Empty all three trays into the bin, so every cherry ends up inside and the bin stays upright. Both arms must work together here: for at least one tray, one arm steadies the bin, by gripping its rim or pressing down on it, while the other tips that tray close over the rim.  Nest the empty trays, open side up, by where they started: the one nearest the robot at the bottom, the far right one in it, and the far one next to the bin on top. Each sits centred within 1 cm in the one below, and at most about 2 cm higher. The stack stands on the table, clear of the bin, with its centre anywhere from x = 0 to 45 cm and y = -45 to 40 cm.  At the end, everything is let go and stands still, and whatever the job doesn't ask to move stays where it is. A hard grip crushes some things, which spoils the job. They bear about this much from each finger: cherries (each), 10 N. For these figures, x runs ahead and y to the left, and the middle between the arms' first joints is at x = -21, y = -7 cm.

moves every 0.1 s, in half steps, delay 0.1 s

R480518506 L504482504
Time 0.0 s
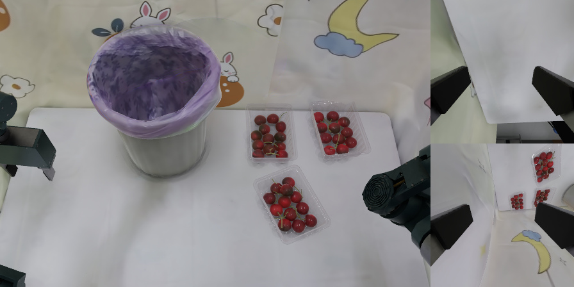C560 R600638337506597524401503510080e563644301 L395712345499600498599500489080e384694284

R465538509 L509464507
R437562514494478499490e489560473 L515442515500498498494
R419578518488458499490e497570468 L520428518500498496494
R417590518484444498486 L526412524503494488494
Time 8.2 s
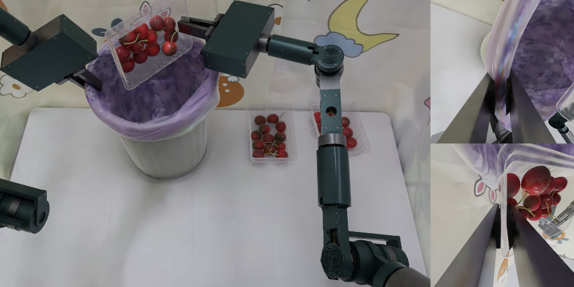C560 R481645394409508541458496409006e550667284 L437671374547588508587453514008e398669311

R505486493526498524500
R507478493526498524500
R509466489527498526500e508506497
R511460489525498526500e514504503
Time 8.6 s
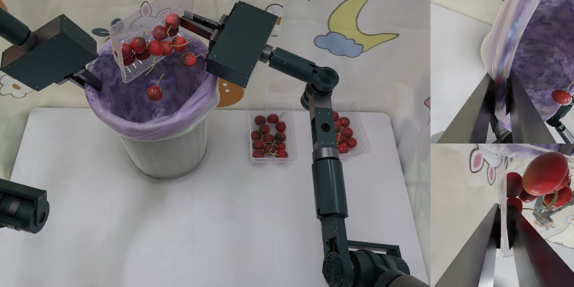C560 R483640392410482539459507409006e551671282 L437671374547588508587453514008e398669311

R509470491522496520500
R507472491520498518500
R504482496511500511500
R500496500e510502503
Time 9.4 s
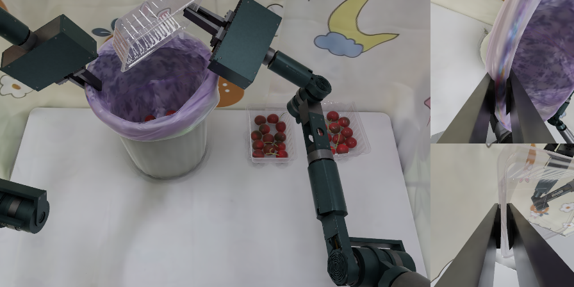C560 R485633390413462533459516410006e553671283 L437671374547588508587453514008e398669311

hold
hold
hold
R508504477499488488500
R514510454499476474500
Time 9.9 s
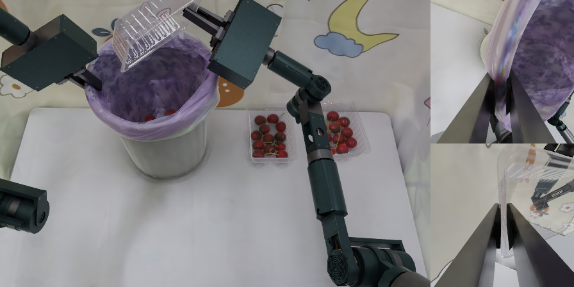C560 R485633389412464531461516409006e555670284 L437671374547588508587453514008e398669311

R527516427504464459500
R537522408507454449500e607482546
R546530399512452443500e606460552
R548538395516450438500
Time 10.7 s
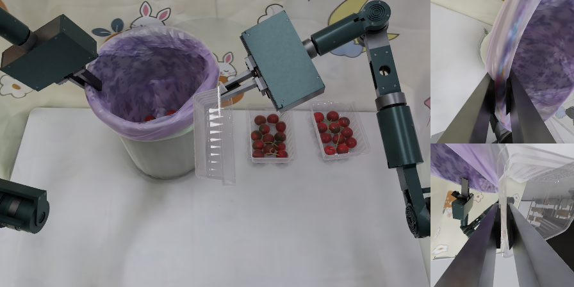C560 R501650349415540466546528416006e583656299 L437671374547588508587453514008e398669311

R550580419529450443500e497472510
R549584421533450445500e492490503
R541586424535448448500
R537588428538446452500
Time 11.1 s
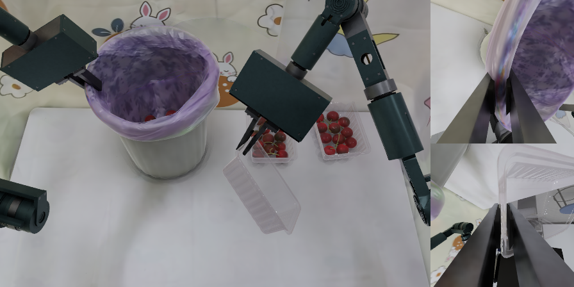C560 R513671329462581455586513451006e584650301 L437671374547588508587453514008e398669311

R529588431540442456500
R524588433540440458500
R510588439538438460500
R501586444536436460500e465516489
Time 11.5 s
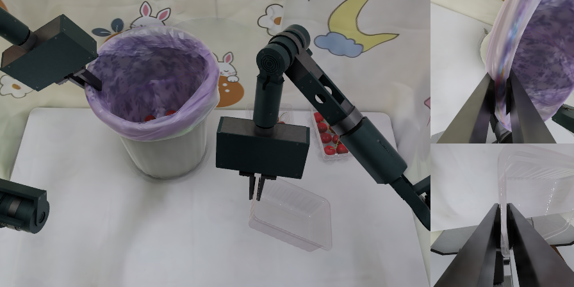C560 R518687317502596473599495488006e583652300 L437671374547588508587453514008e398669311

R497586448537434466500e465520487
R493588448537432470500
R498594454528438481500
R500598460519444490500
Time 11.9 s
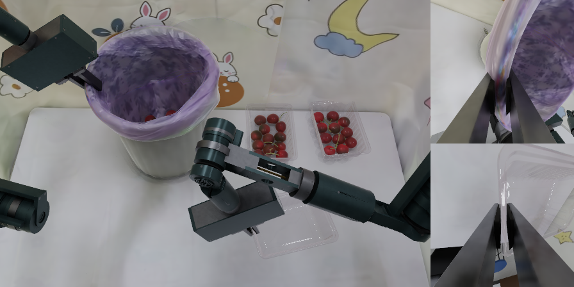C560 R517709306530595512588468535006e578656297 L437671374547588508587453514008e398669311

R506584477510468495500
R505568489502490498500
R504550498e504532482
R504540496e502530482
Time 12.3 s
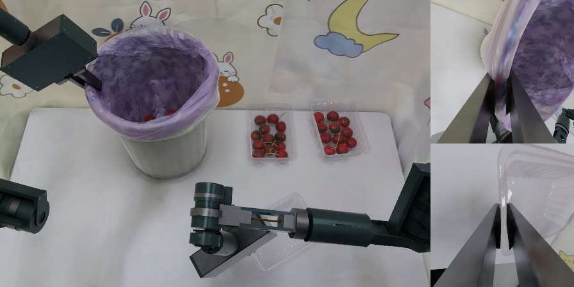C560 R518722304530593521582464545006e579660295 L437671374547588508587453514008e398669311

R500528496
R500520500
R500510500
hold
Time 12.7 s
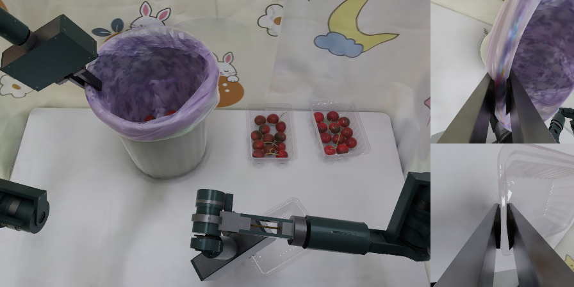C560 R518727303530593520582464545006e580664293 L437671374547588508587453514008e398669311

hold
hold
R500500500500500500520
R500500500500500500520
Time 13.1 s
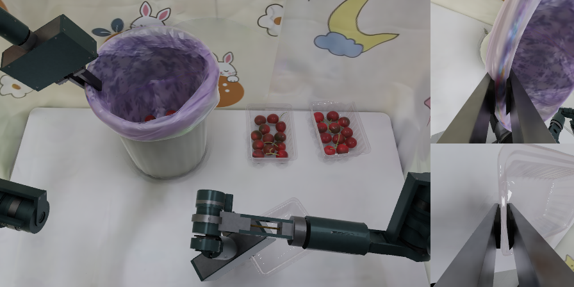C560 R518728303530593520582464545012e580664293 L437671374547588508587453514008e398669311

R502500500500500500506
hold
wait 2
R491474495
R481448488
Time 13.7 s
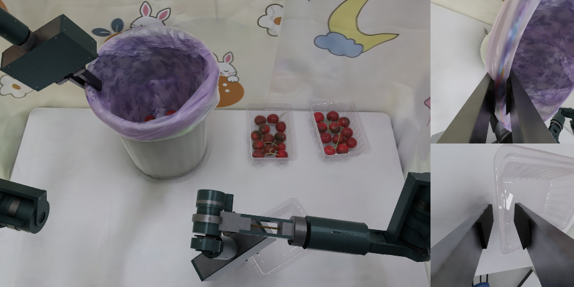C560 R518727303530593520582464545026e580663293 L437671374547588508587453514008e398669311

R510430515496486502500
R546424544492474505500
R566446560492472505500
R566466556490470505500e591472509
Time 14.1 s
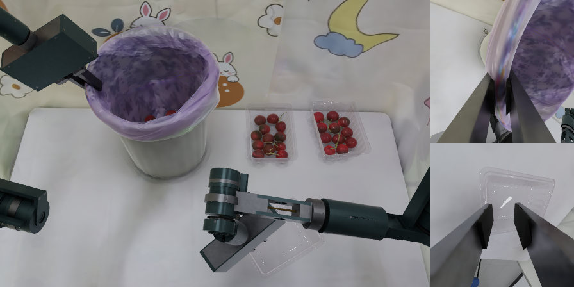C560 R524712309524595520574469560026e587657297 L437671374547588508587453514008e398669311

R543484534494484501500e552490501
R513496511
hold
hold
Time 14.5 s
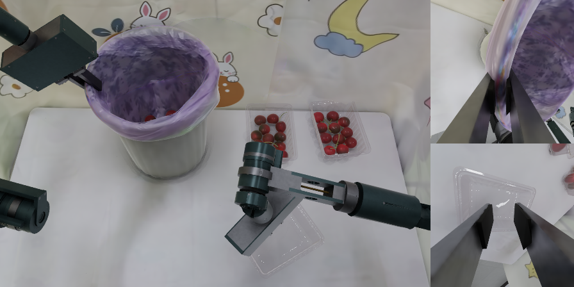C560 R529710313522596519570471565026e596654298 L437671374547588508587453514008e398669311

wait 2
R498500500e502502500
R494498501500496502500e500504498
R486494503499492506500e500508496
R478492506499490506500e495512494
R473488511499488508500e491514495
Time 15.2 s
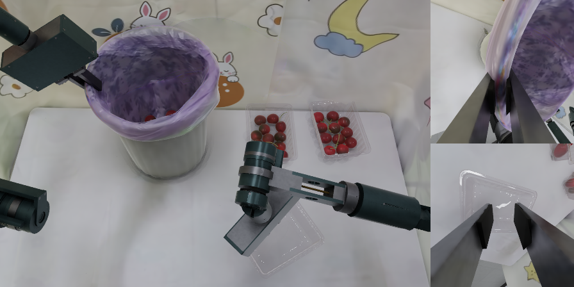C560 R528710314520596519568472568026e595656297 L437671374547588508587453514008e398669311

R467486511499484510500e491518493
R463482516499482512500e489522491
R462480518499482512500e489524489
R462478522499480514500e487526487
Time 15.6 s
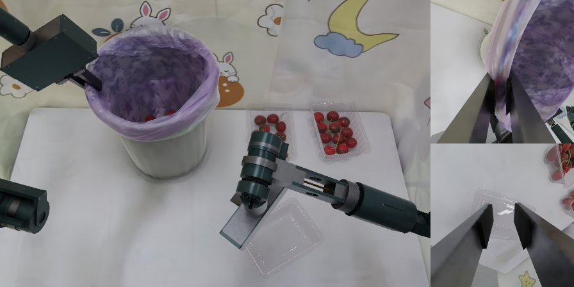C560 R520706317509597521559478578026e593660295 L437671374547588508587453514008e398669311

R460474526501478514500e487528485
R465472530503478514500e484530483
R467468533504476516500e484532481
R472468539506476516500e486532479
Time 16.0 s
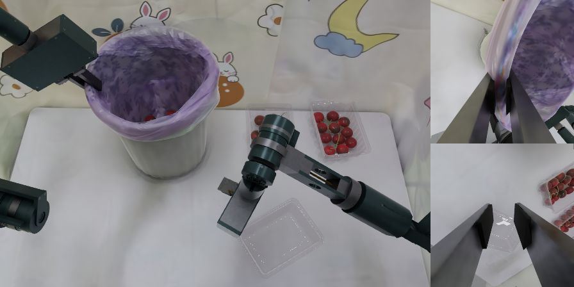C560 R512700324494597523546482587026e590666292 L437671374547588508587453514008e398669311

R478468544507478513500e484532479
R487468548509480513500e482532478
R497470551509480513500e484534475
R507472554511480509500e484532475
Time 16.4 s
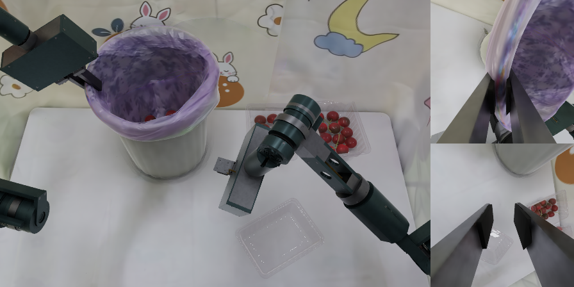C560 R509694333482595527534480592026e587672288 L437671374547588508587453514008e398669311

R516476557513482507500e482530476
R526480558513484507500e483532473
R538486557513486505500e483532471
R550494555512488501500e483530471
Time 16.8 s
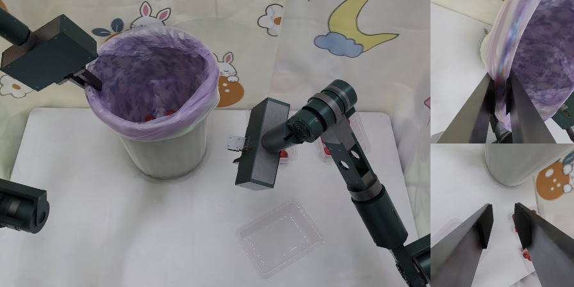C560 R514689347473590534520471594026e583679282 L437671374547588508587453514008e398669311

R560500554512490499500e483528471
R567508552512490497500e485528471
R575516545511492493500e487526471
R582522538509494491500e487524471
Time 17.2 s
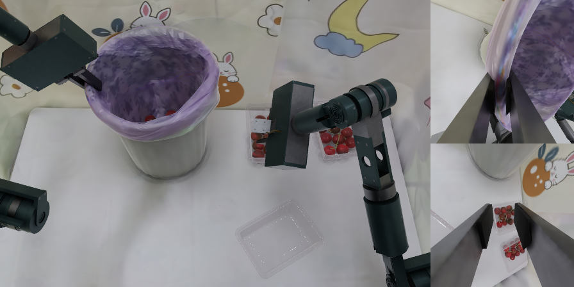C560 R526689357472588539512463592026e580684277 L437671374547588508587453514008e398669311

R585528532507494491500e487524471
R589532528507494489500e487522471
R592538519505494487500e487520473
R592540511501496488500e490518475
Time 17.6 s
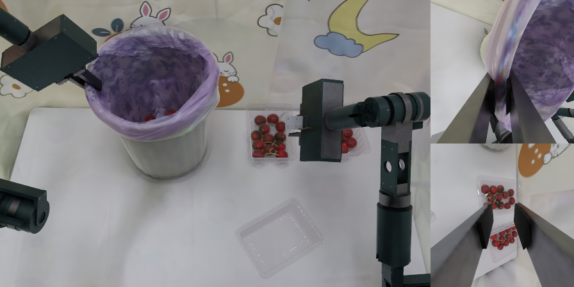C560 R545695364477587544504456590026e578689271 L437671374547588508587453514008e398669311

R591542503501498488500e492516475
R586542498501496486500e492516475
R582544492499496486500e492514479
R575542491497498488500e494512480
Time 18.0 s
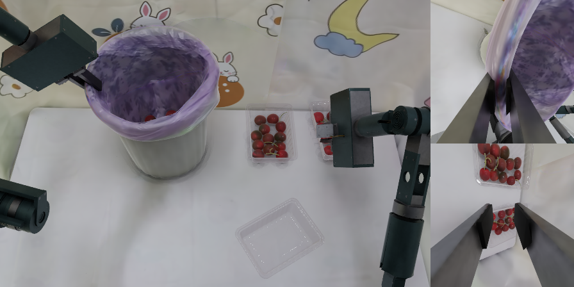C560 R566704365486589544495455589026e576693265 L437671374547588508587453514008e398669311

R569538487497498490500e494510482
R559532484497498490500e494508484
R551530485495498490500e497508488
R539524488495498494500e497504490
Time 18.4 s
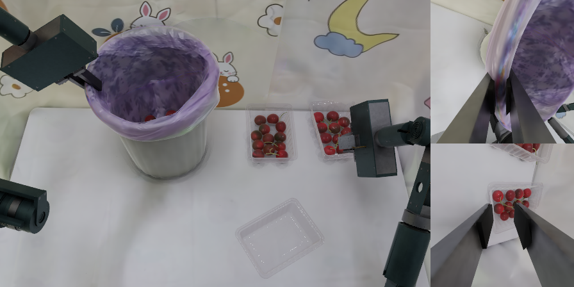C560 R579711363492591542490458590026e575695262 L437671374547588508587453514008e398669311

R527516491498498496500e497504492
R515510492e497504494
R506504495e500502496
hold
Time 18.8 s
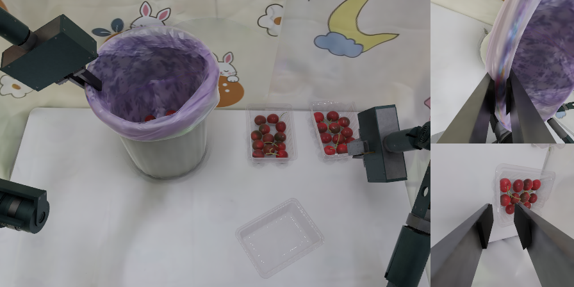C560 R582714361493591541488459590026e574695261 L437671374547588508587453514008e398669311

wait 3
R498514504
R497526506
R495542509500502500500
R495552513e513508485
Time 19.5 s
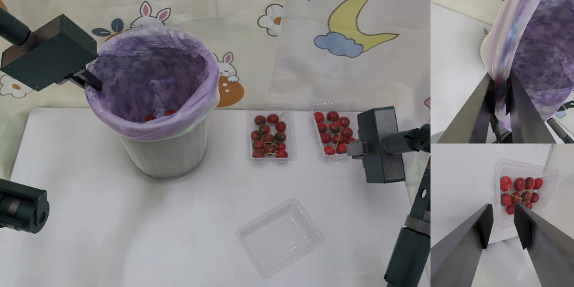C560 R582718363494591542489458590026e575696260 L437671374547588508587453514008e398669311

R495552513e517508488
R501548514498502498500
R499536510
R497524506
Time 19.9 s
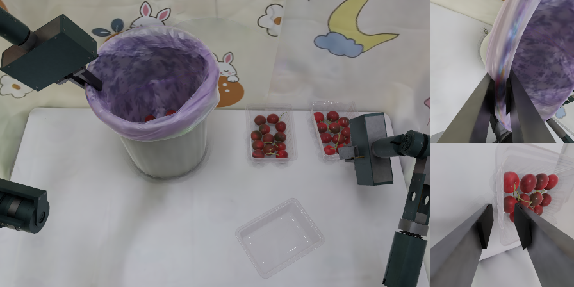C560 R582727366494591541490459591026e576697258 L437671374547588508587453514008e398669311

R498512502500500500481
R500504500500500500481
R500500500500500500495
hold
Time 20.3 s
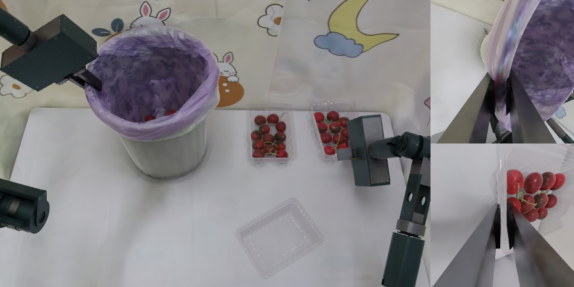C560 R582729366494591541490459591006e576697258 L437671374547588508587453514008e398669311

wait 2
R499482508500500500508
R498464516
R495440531e512478543
R492426539e514470557
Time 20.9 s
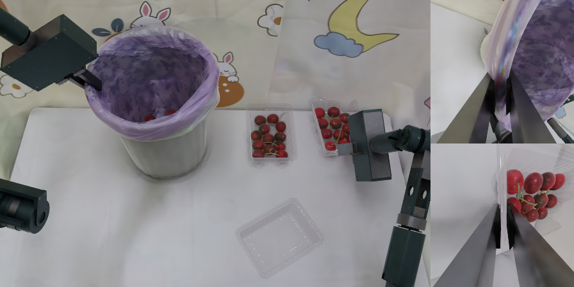C560 R581725368494591540490459591006e576695261 L437671374547588508587453514008e398669311

R496432539
R495446531
R498468520
R502482518508498497500
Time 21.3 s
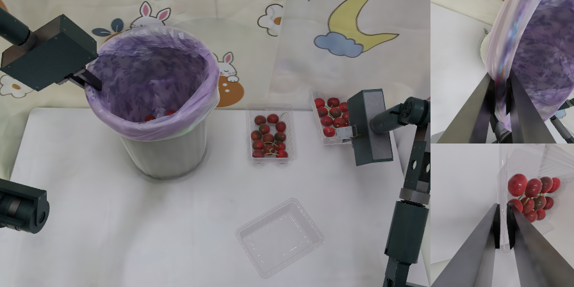C560 R579716371493593535491464593007e577690270 L437671374547588508587453514008e398669311

R506488518508498497500
R506488518508498497500
R504490518508498497500
R504490518508498497500
R506490518508498497500
R506490518508498497500
R486476505508502499500
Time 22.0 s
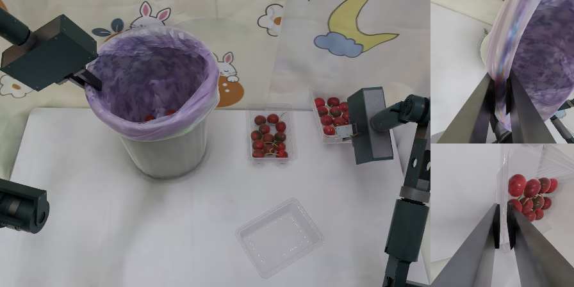C560 R578715371493593535491464593007e576690270 L437671374547588508587453514008e398669311

R469462491506506499500
R444448465502508502500
R427438449500510504500
R416432440501514506500e477500492
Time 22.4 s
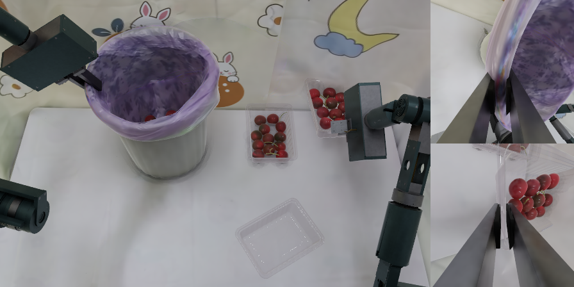C560 R571705368496591540497460591006e572689270 L437671374547588508587453514008e398669311

R411428436501514508500e488496497
R412426440501512506500
R408424445501512508500
R406416459503510512500e473470529
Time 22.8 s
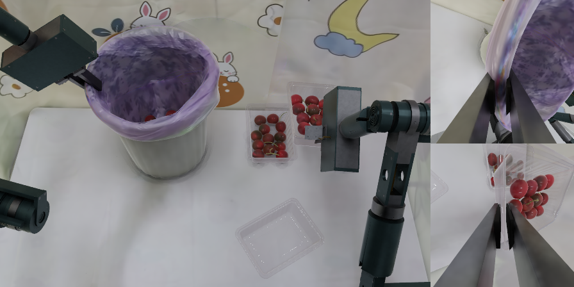C560 R553690354495592540509461592006e565687270 L437671374547588508587453514008e398669311

R407410471503508514500e482460542
R415404492503502514500
R410398507504498518500
R414398528506496522500e469432553
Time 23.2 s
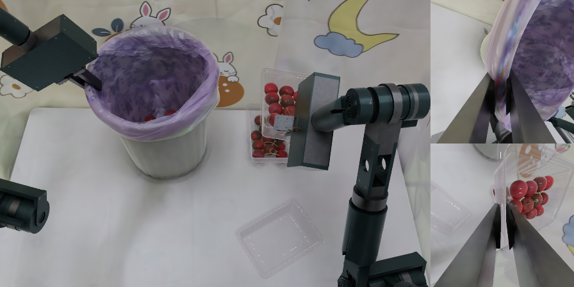C560 R534671349488590541517461590006e558678277 L437671374547588508587453514008e398669311

R420400542506492524500e485430556
R418410546505492526500
R406416541505492532500
R388438529503494536500e490466517
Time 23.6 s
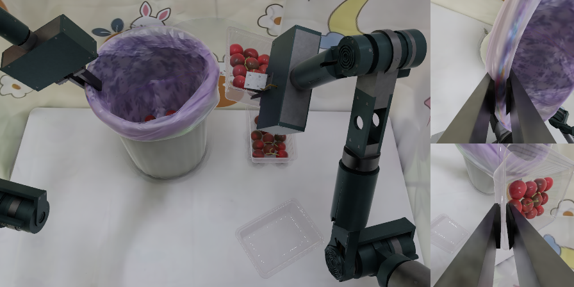C560 R516652357469585543520461590006e551666285 L437671374547588508587453514008e398669311

R379458520503496536500e507486513
R378484508503498536500
R373498498502498540500
R375514492499492548500e504550463
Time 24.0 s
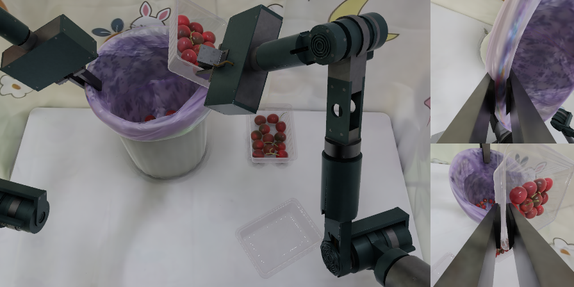C560 R490644361445570545529465589006e549664285 L437671374547588508587453514008e398669311

R383520493499490556500e507564451
R427530495497486557500
R463532494495480555500
R486526501493484551500e528552461
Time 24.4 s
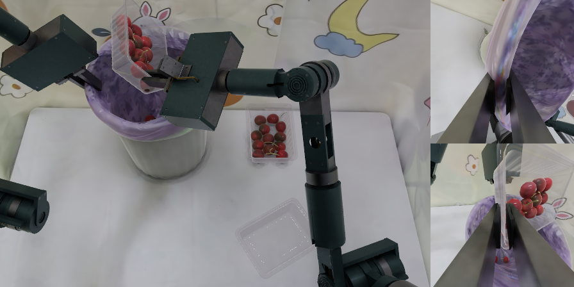C560 R468647360414537536530480593006e550677274 L437671374547588508587453514008e398669311

R494520503491488547500e535542470
R502518504492492541500
R506510501492494539500
R510498503494494537500e518522482
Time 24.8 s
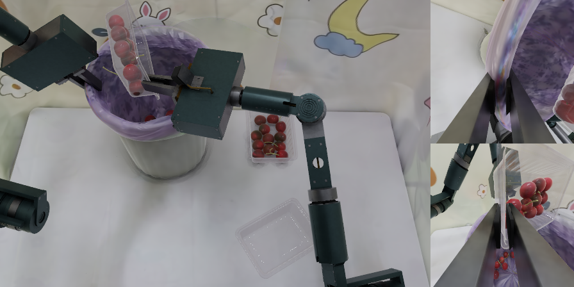C560 R467650360404508527527496596006e554684267 L437671374547588508587453514008e398669311

R515492505493494535500e527518493
R518488504493492531500
R520478504491490533500
R523470508491490535500e513498513
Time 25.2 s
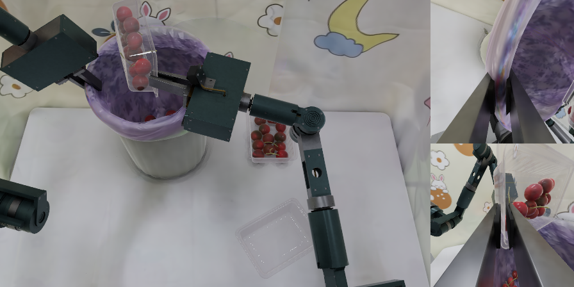C560 R470646361403487523522506597006e555686266 L437671374547588508587453514008e398669311

R525468510491488533500e522496520
R523476508492488525500
R519474508492492523500
R510484503495496515500e511498507
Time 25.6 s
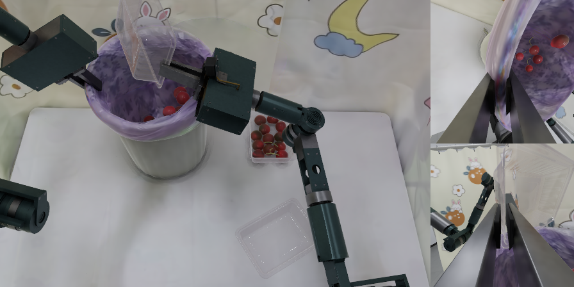C560 R475640362407467516511516598006e557685268 L437671374547588508587453514008e398669311

R502496500e517502506
hold
hold
hold
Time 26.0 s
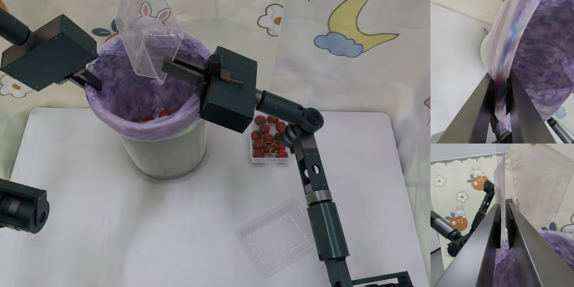C560 R476638362408463515509518598006e558685269 L437671374547588508587453514008e398669311

hold
hold
hold
hold
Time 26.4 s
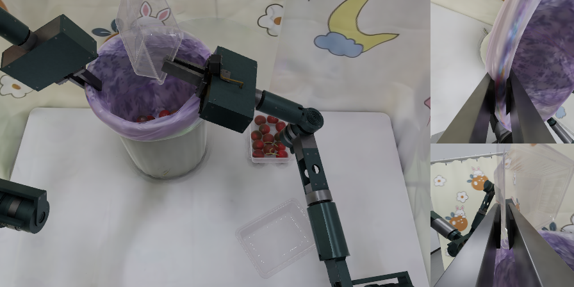C560 R476638362408463515509518598006e558685269 L437671374547588508587453514008e398669311

hold
R506500497507508485500
R512500495511516473500
R519502488518524458500
R523504486521532446500e611518509
